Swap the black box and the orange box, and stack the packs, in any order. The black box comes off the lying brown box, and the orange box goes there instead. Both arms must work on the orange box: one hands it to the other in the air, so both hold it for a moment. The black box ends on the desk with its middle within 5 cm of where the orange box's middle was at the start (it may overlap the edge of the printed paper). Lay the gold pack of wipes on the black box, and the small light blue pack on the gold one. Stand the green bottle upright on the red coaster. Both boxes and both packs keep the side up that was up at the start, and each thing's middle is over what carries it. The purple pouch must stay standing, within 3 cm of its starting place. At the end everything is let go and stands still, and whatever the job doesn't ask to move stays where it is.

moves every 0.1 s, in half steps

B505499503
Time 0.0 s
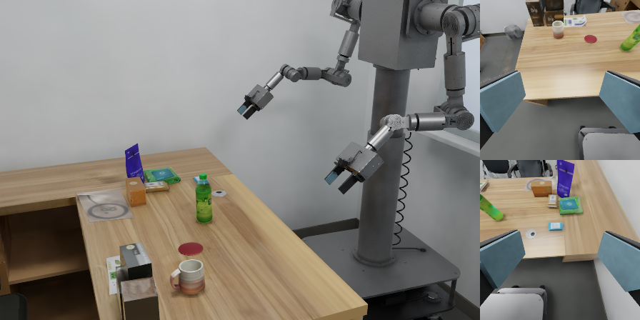C520 R502648820431569479471500596082e610608858 L578658629431567473468504595082e689610664 E500547

R503506503 L501504504 B510498505
R503506503 L503504505 B515497506
R503504503 L503504505 B518496507
R501502503 L503504505 B519496508
L501504504 B519496508
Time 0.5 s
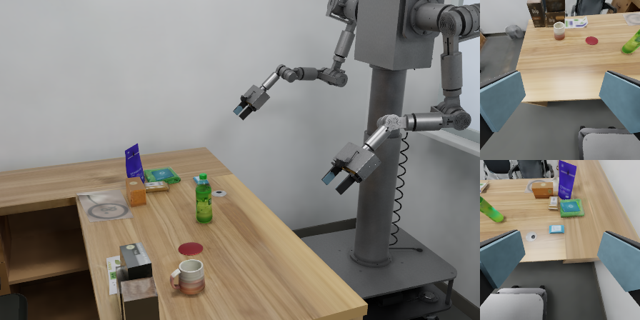C520 R497648817432570478470500595082e605608857 L575658627431567473467504594082e687610664 E500547

L501502504 B519496508
B519496508
B519496508
B519496508
B519496508
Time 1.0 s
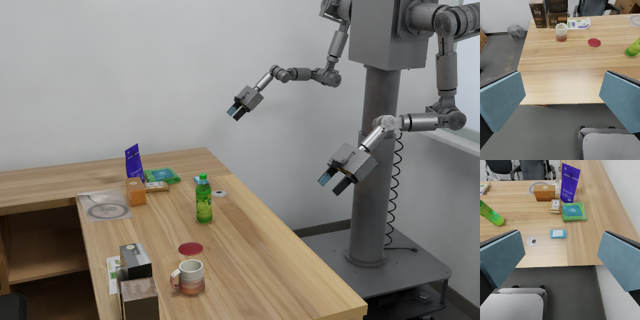C520 R489648813432570476468500595082e596608855 L571658624432567471465504593082e682610663 E500547

B519495508
B519495508
B519495508
B519496508
B519496508
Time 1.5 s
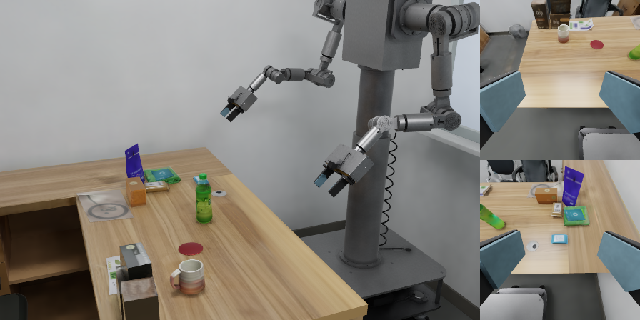C520 R482649808433570475466500594082e588608853 L568658622432567470463504593082e678610663 E500547

B519496508
B519496508
B519496508
B519496508
B519495508
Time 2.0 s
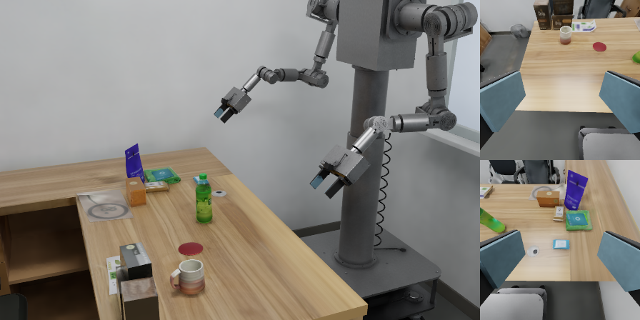C520 R475649804433570474464500593082e580608850 L564658619433567469461504592082e673610662 E500547

B518495508
B518495508
B518496508
B519496508
B519496508
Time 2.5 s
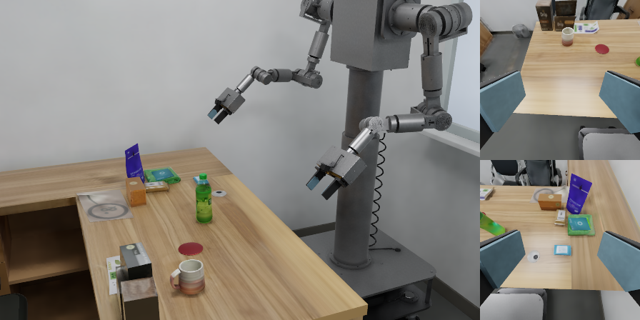C520 R468649799434570472462500592082e572608848 L561658616434567467459504591082e669610662 E500547

B519496509
B519495509
B519495508
B519495508
B519496508
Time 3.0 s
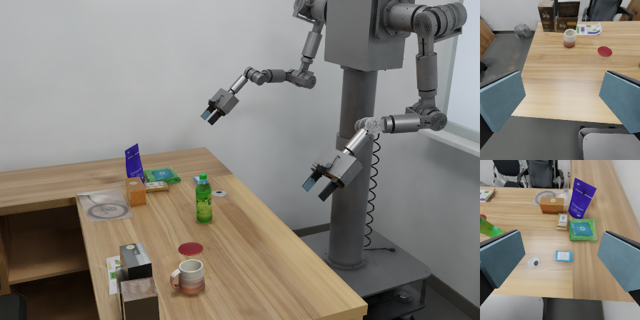C520 R461649795434570471460500592082e564608845 L558658613434567466457504590082e665610661 E500547

B519496508
B519496508
B519496508
B519495508
B519495508
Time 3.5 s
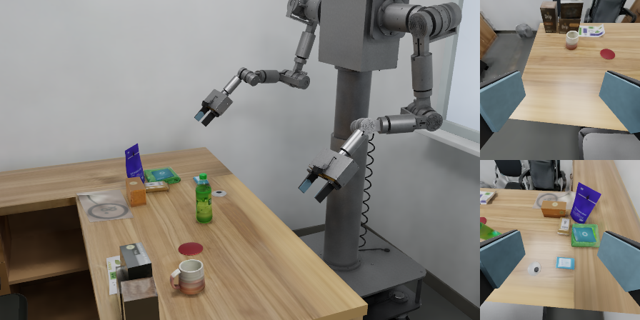C520 R454649790435570470458500591082e556608843 L555658610435567464455504589082e661610660 E500547

B519495508
B519496508
B519496508
B519496508
B519496509
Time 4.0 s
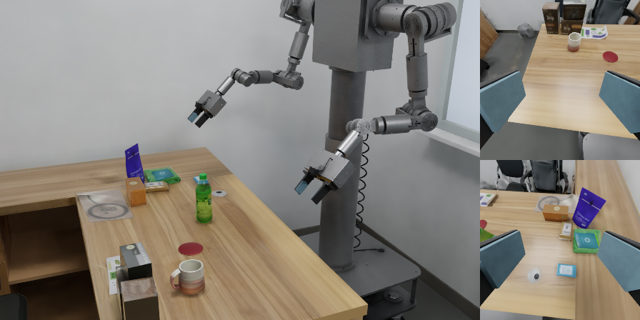C520 R447649785435570468456500590082e548608840 L551658607436567463454504588082e656610660 E500547

B519496508
B519495508
B519495508
B518495508
B518496508
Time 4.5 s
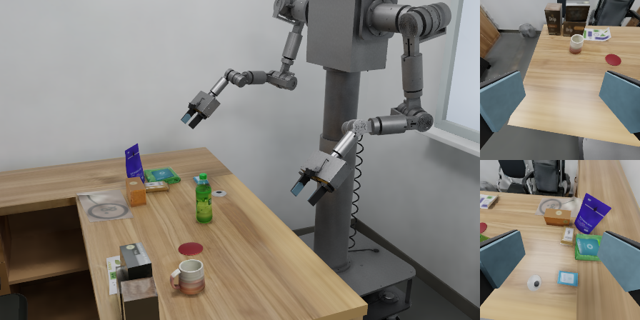C520 R440649780436570467455500589082e540608836 L548658605437567462452504588082e652610659 E500547

B518496508
B519496508
B519496508
B519496508
B519496509
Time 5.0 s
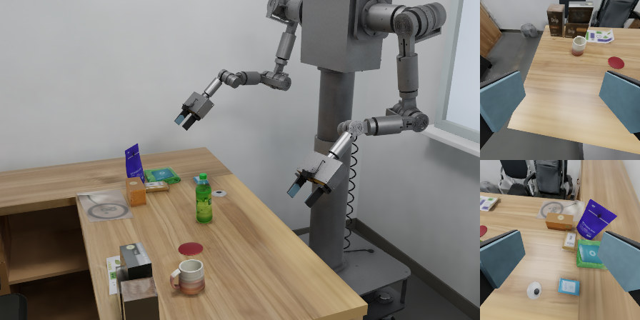C520 R434649775437570466453500588082e533608834 L546658602437567461450504587082e649610658 E500547

B519496509
B519496508
B519496508
B519496508
B519496508
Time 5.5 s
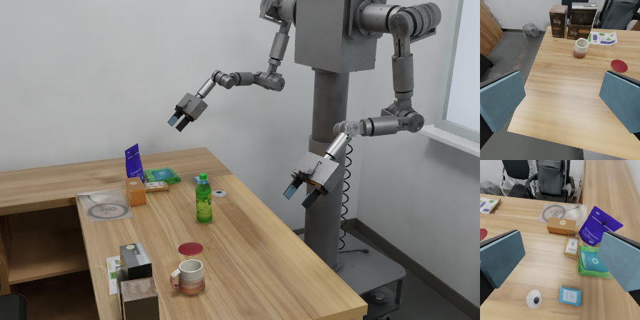C520 R427649769437570465451500587082e525608830 L542658598438567459448504585082e644610657 E500547

B519496508
B519496508
B519496508
B519496508
B519496508
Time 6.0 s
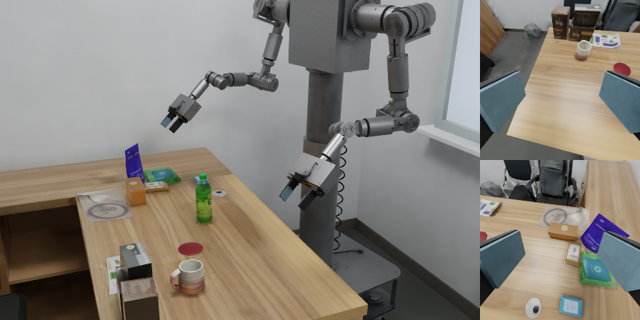C520 R421649763438570463449500586082e517608826 L539658595439567458447504584082e640610656 E500547

B519496508
B519497508
B519497508
B519497508
B519497508
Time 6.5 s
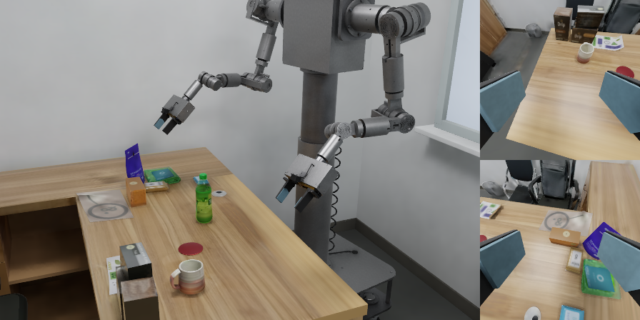C520 R414649758439570462448500585082e510608823 L536658592440567457445504583082e636610655 E500547

B519497508
B519497508
B519497508
B519497509
B519497508
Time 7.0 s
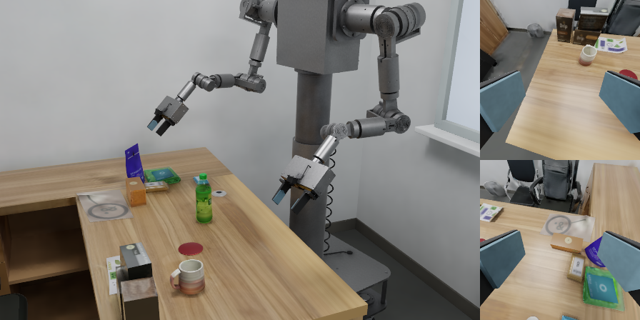C520 R408649752440570461446500584082e502608819 L534658589441567456443504582082e632610654 E500547

B519497508
B519497508
B519497508
B519497508
B519498508
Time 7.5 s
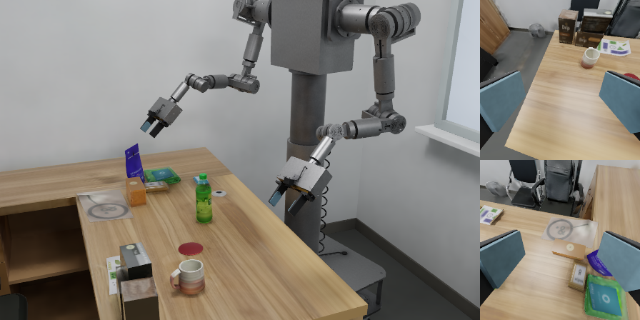C520 R402649746441570460444500583082e495608815 L531658586442567454442504581082e627610652 E500547

B519498508
B519498508
B520497508
B520497508
B520497509
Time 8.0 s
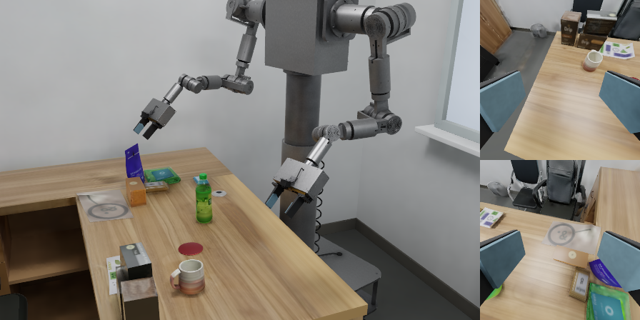C520 R396649740441570458442500582082e488608811 L528658582443567453440504580082e624610651 E500547

B519497508
B519497508
B514498506
B509499504
B505500502
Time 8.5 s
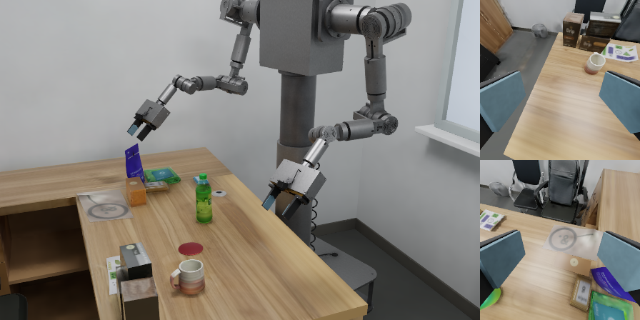C520 R392649735442570457441500581082e482608807 L526658580443567452439504579082e620610650 E500547

hold
hold
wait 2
R499508504498512493500 L510500493502486501500
R497516508497524488500 L522500487503472502500
R499510502497518490500 L516502492504478501500
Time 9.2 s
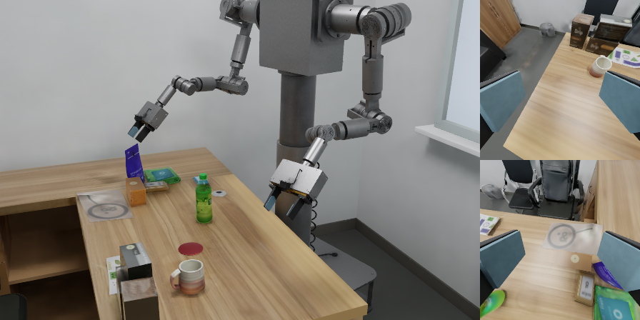C520 R391651737442572462449504586082e482608804 L528658578448567447431503573082e617611654 E500547

R499512502496520489500e486496495 L516502492504478501500
R495518506495526486500e486494489 L522500487502472501500
R495510506498518493500 L515500494502480501500e488500513
R499510502496518492500 L515500494503480502500e492500504
R499518504495526486500 L524500485504472501500
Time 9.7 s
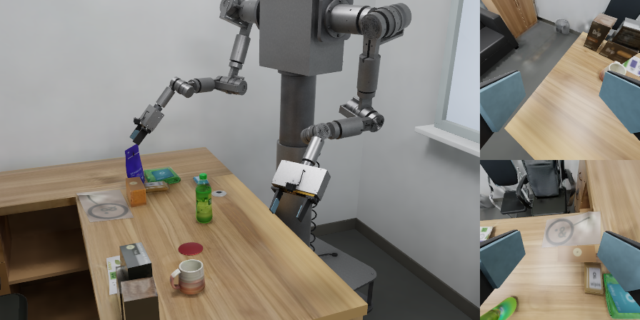C520 R391655738443577472469512594082e481607799 L534659575461569439416501554082e611611661 E500547

R496512502497518490500 L516502492504478501500
R497510500497518490500 L513498492502478501500e491500498
R497516508497526488500 L524500488502472501500e492500491
R498510503497518490500 L516500489502482501500
R499510502497518490500e482492491 L514500491503480502500
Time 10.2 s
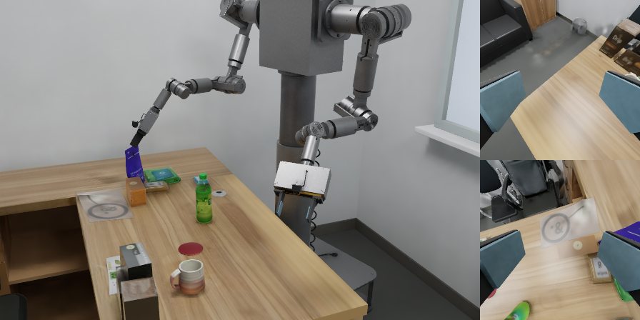C520 R390659740446582481489516598082e479606792 L539659572474570434406498535082e607610661 E500547

R496516505495526486500e478490486 L521498489503470502500
R494512505496518492500 L516498492503478500500e498502476
R495510504496518492500 L516500492503480500500e508504463
R498516506497526488500 L524498485502474501500
R499510502497518490500 L514498491502480501500
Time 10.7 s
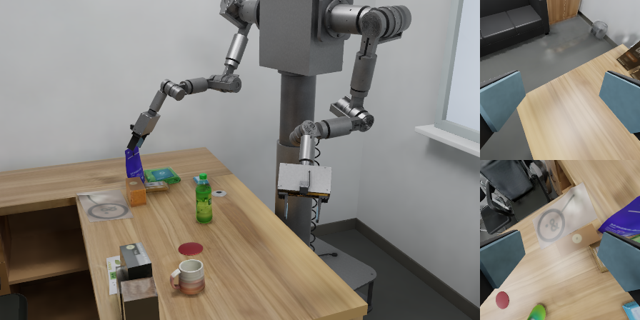C520 R389662741451586488510520598082e475604788 L544659570488572431401497514082e603610659 E500547

R499512502497518490500 L514500491502478501500e490498477
R495516506495526486500e471486488 L522500487503470502500e487498468
R496510502497518490500e474488495 L514496488502482501500
R495510506499518492500 L514498491502480501500
R497516508495526486500 L521500489503472502500
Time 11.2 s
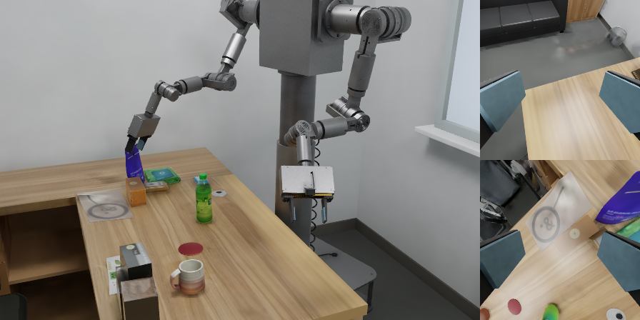C520 R389667743459591495533520592082e470600784 L550659567504573432401495490082e598609654 E500547

R496510505497520490500 L514500491503480502500e491496468
R496510502496518492500 L516498489503478500500e495496461
R498516503495526486500 L524498485503472500500
R496510505497520490500 L513496490502480501500
R495510504496518492500 L514500491502480501500
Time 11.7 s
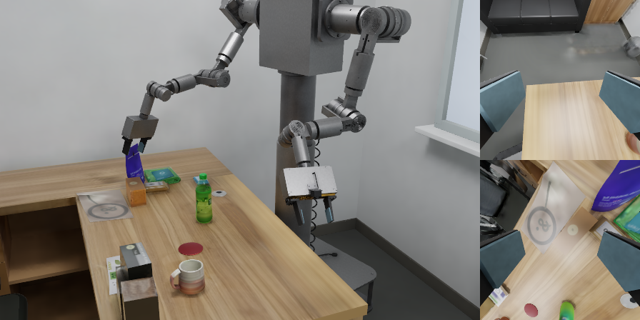C520 R388670744467594499552519583082e464596780 L555659565517575436405495469082e593607648 E500547

R498516506497524488500 L522500487503472502500e483490467
R498510503497518490500 L514498491502478501500e492492464
R495510504497520490500 L514496488502480501500
R497516508495526486500 L521500489503472502500
R495508504496518492500 L517498491502478501500
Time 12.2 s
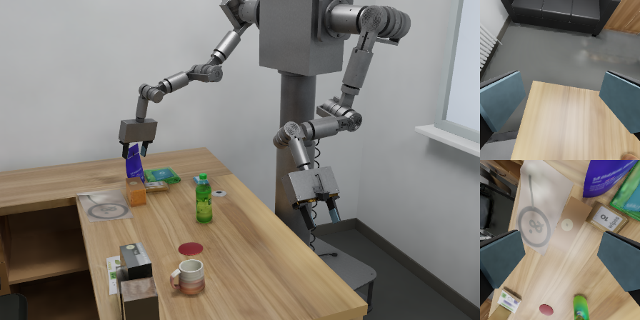C520 R388674746477597501569515570082e457590776 L560659562530577444415495447082e588605641 E500547

R496510505497520490500 L516498489503480500500
R496516505497526488500 L521500489504472501500e481484463
R495508504497518490500 L514498491502478501500e490488467
R496510505497518490500 L517496488502480501500
R495518506497526488500 L522498487503472502500
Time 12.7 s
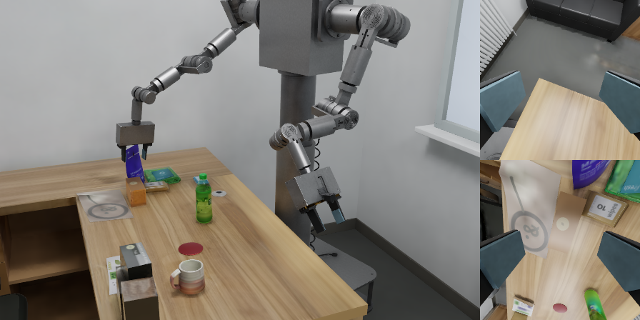C520 R388678747486599502582510557082e448581773 L564660561539579453427496432082e584601635 E500547

R495510504497518490500 L516498489502478501500
R494518501498514493500 L509504492502486501500
R499524502498516493500 L512502494502484501500
R497530500496516492500 L512504491502484501500
R498530503498514493500 L510504493502484501500
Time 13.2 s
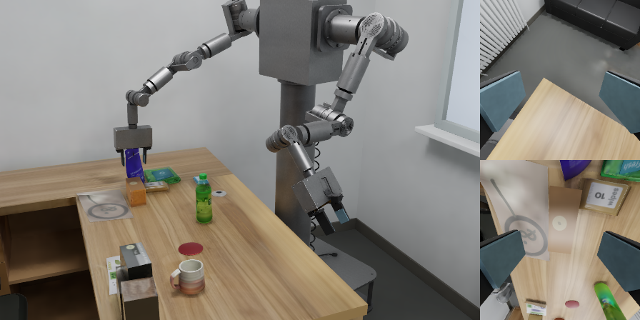C520 R387684747495600500591504541082e439579772 L569659559547580463441497419082e579606630 E500547

R498522503499510494500 L506504495500488500500
R497520500 L504504495500494500500e502524481
R497522500e498526509 L505502496502494501500e506512482
R500522500498502499500e501534508 L505502494499494502500
R501518498 L502502497499494502500
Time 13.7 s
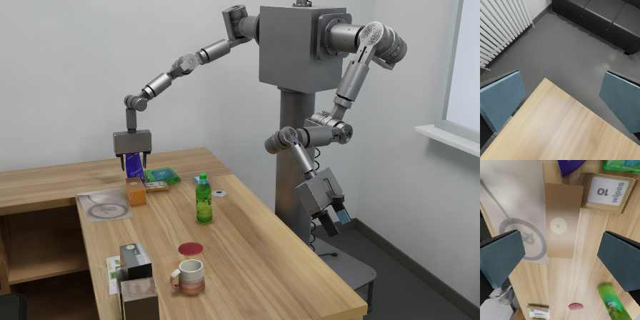C520 R387689748497600500592503538082e438586774 L570659558549581467447497415082e578611626 E500547

R500516500 L504500498
R500516500500502500500 L504502498500496500500
R500514500e501524498 L504502498501494498500
R498514499 L502502497
R500512500500502497500 L501500498500498500500e500518490
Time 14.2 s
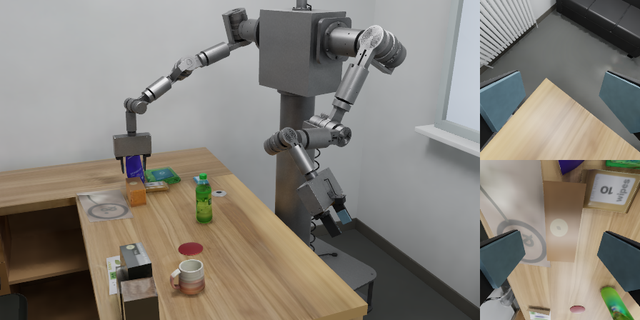C520 R387692748498600500593502537082e437589774 L571659557551581469451498413082e577613624 E500547

R499512502 L501504498500498503500
R498510499 L502502497500496500500
R500508500
R500508500 L501498498
R500508500500502500500 L503500500500498503500
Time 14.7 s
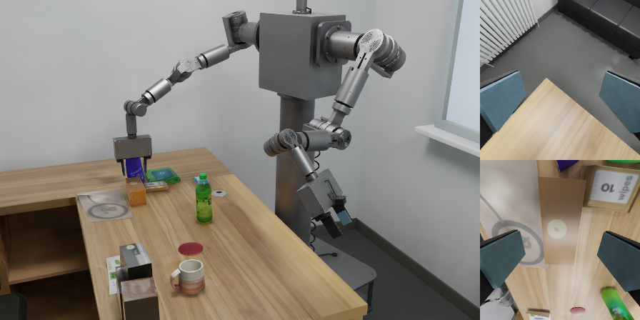C520 R387694748498600500593502536082e437591775 L571660557551581470452498412082e577614623 E500547

R500506500
R500506500
R500506500 L501500498500498500500
R500506500e499518504 L501500498
R497506500e500518507 L501500498500496500500
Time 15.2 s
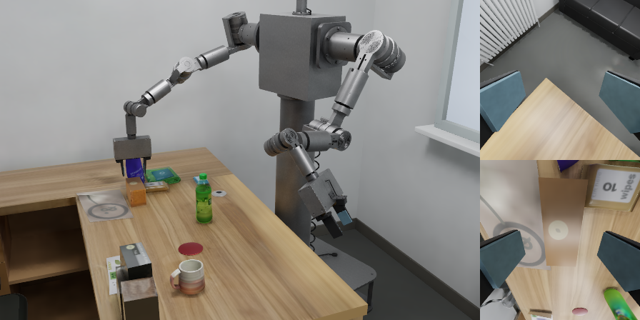C520 R386695748498600499594502535082e437593775 L572660557551581471454497411082e577615622 E500547

R498506499
R501508498500502497500 L503498500
R498506499e495514506 Le500510493
R497506500 L501504498502498501500
R500506500
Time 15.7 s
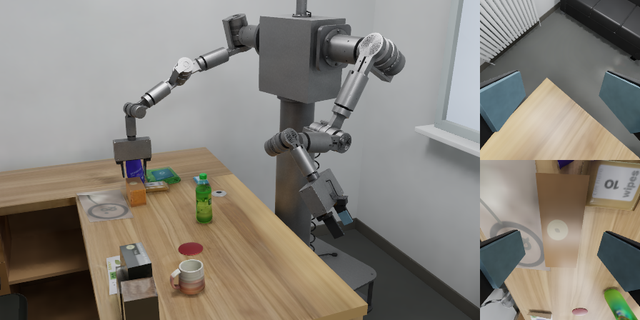C520 R387696748499600499594501535082e436594775 L572660557551581472454498411082e577616621 E500547

R500504500
Re499512504
Re499512504
Re499512504
hold
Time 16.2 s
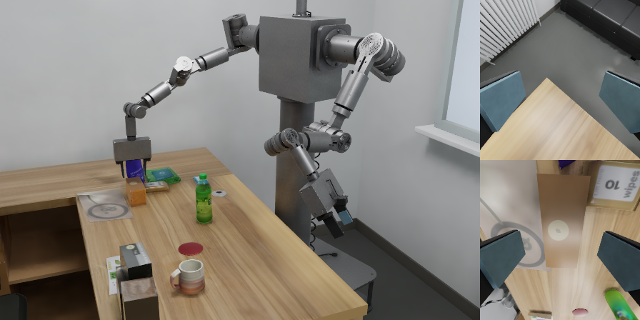C520 R386696748499600499594502534082e436595776 L572659557551581472455498411082e577616621 E500547

hold
hold
hold
hold
hold
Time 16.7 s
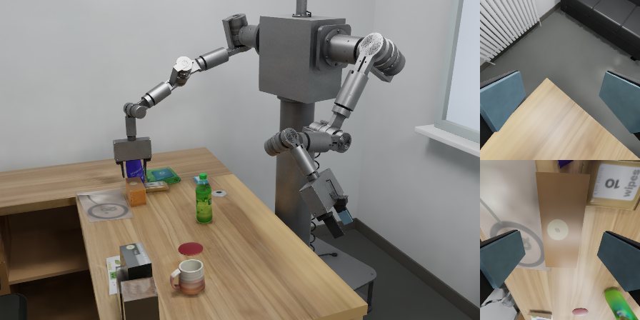C520 R387696748499600499594502534082e436595776 L572659557551581472455498411082e577616621 E500547

R500514500
R500526500
R500532500501500498500
R500530500
R500530500501500498500
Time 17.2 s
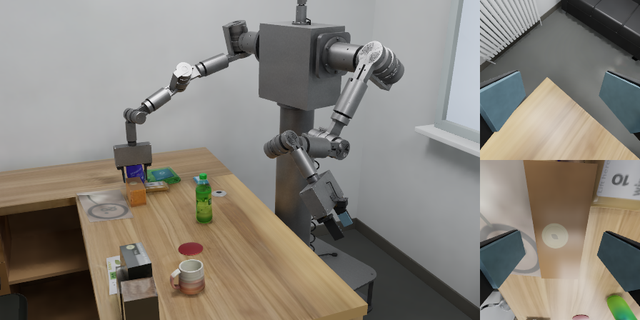C520 R387703748500600500594500534082e436602776 L572661557551581473455498411082e576622620 E500547

R500530500502500497500 L500492500
R500526500 L500490500
R500526497 L500490500
R500528500 L502486501
R500532500499500502500 L502486501
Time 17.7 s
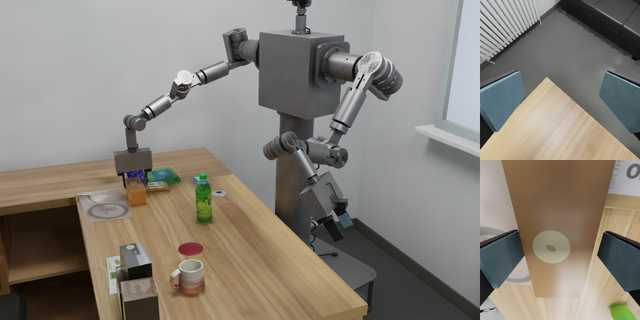C520 R387709748501600501594499535082e436609775 L572662557551581473455498411082e574628618 E500547

R500530500499500502500 L500484503
R500530500 L500490500
R500528500499500502500 L500490500
R500522500 L500494500
R502508501500500500494 L502492501
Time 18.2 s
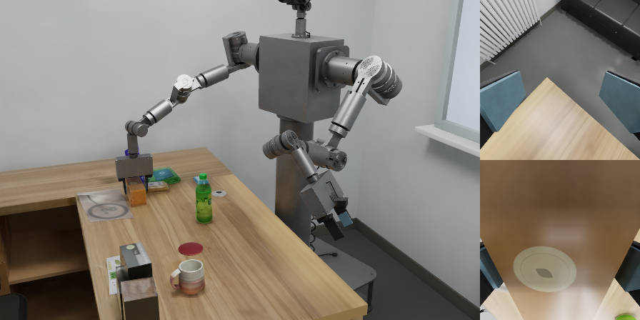C520 R387715748499600499594501535081e436614776 L572661557551581473455498411082e574630617 E500547

R500502500500500500494 L500492500
R500502500500500500488 L500494500
R500502500500500500488
R500500500500500500488
R498500499500500500488
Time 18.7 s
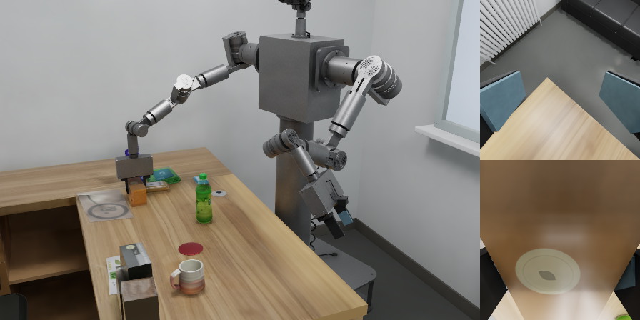C520 R387716748499600499594501535063e436614776 L573660557551581473455498411082e573630617 E500547

R500502500500500500488
R500502500500500500488
R500500500500500500488
R500500500500500500488
R500486500500500500494
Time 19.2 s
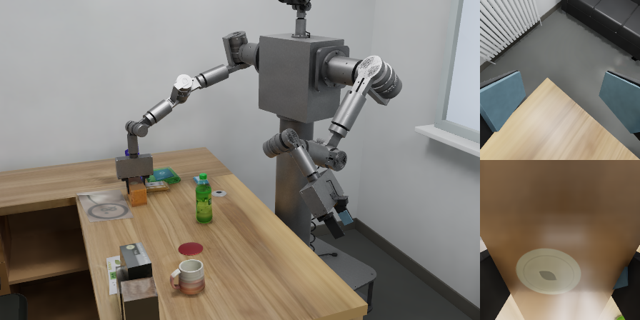C520 R387715748499600500594501535057e437614775 L572660556551581473455498411082e573629617 E500547

R500468500500500500494
R500430500500500500494
R500402500500500500504
R515392486e576534430 L500506500
R524400478 L500508500
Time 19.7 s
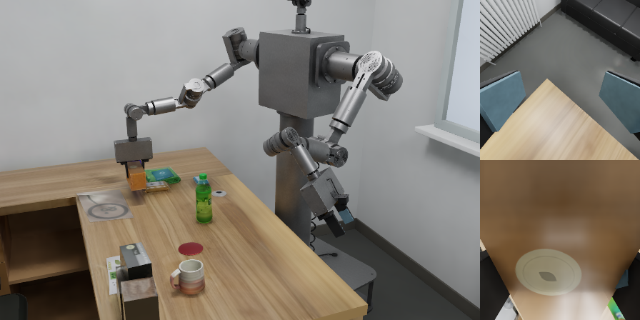C520 R389695748500600500594501534058e449617765 L573658556552581472455498411082e574627617 E500547

R535410471 L500506500
R544416465 L500504500
R552420462
R553420463e535502474
R528454476e515506494
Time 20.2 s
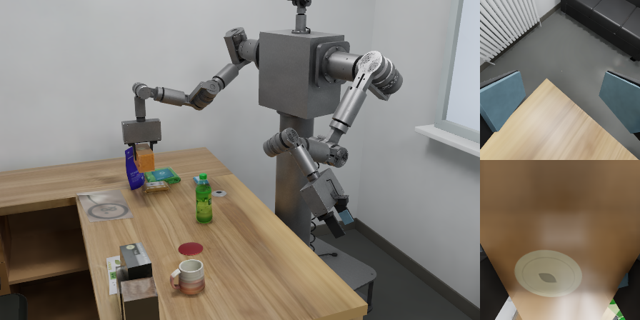C520 R400673740499600499594501535058e459616755 L573659556551581472455498411082e574627618 E500547

R504490495
hold
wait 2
R497496498e500498500
R490492487498496506500e499500502
R482486471495490514500e503504502
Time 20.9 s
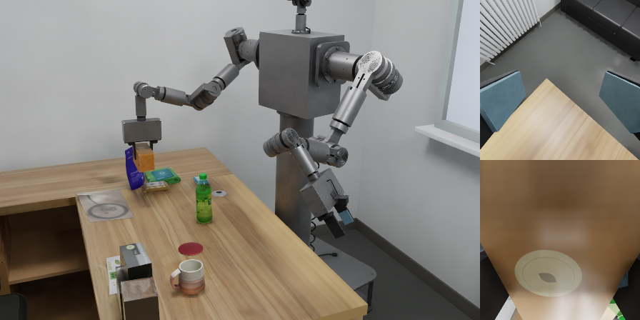C520 R399672737496600498593505537058e459616755 L573659556551581472455498411082e574627618 E500547

R475478453492486517500e502502504
R473472439490482520500e502502504
R477466425490478523500e504504505
R488462410489474524500e505504504
R501462400487472523500e508504503
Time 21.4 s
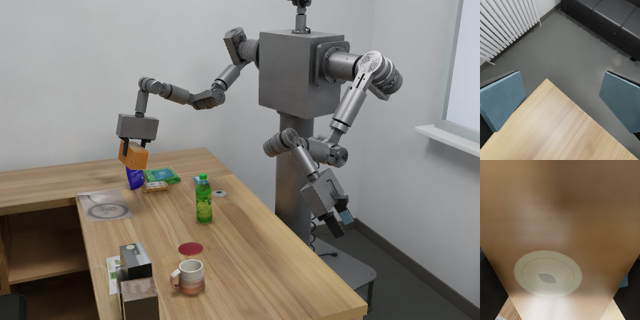C520 R393663717477596485581527553057e460617756 L573659556551581472455498411082e574627618 E500547

R518464391486468522500e508504503
R536468387485464519500e510504503
R555474388488464516500e510502500
R569482392490464513500e511500498
R581492401491466508500e511500498
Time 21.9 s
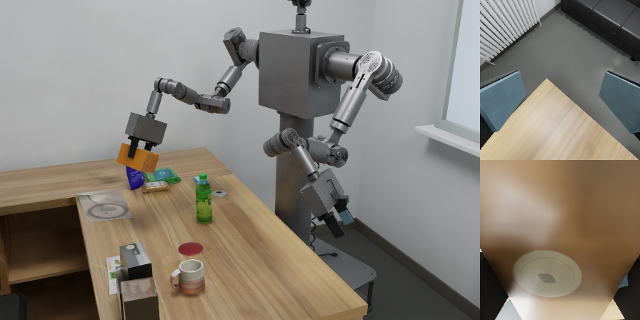C520 R406657687472589465555545571057e462618757 L573659556551581472455498411082e574627618 E500547

R585498414494468505500e511500498
R582502432495472504500e510502497
R573504447496478502500e508502499
R558506464497482500500e506500499
R533504480500490500500e504500498
